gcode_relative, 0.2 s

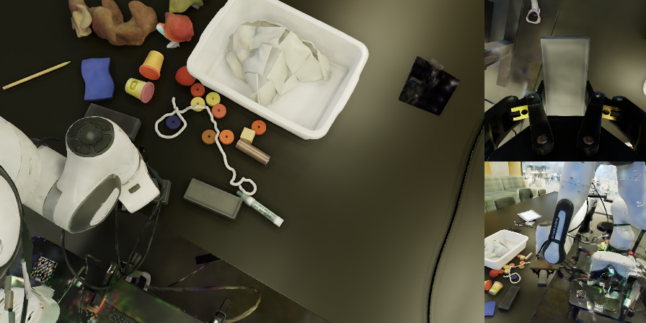R 379 192 63, 1 0 -100, 94 35 1, 51. Camera 286 -114 1029, 25 14 -96, 48 -88 0

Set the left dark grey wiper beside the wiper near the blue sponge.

G91 G1 X2.0 Y51.2 Z0.0 A0.0 B0.0 C-5.4 S10.9
